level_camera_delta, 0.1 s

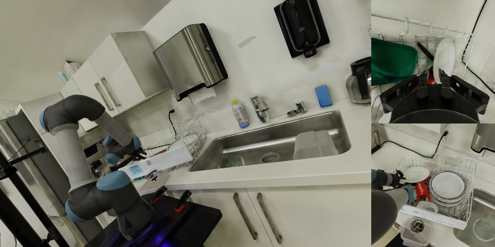R -503 319 1309, 37 79 49, 25 -59 76, 30. Camera 572, -9 18 98, 89 45 0

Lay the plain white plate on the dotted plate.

R502502504500498499501
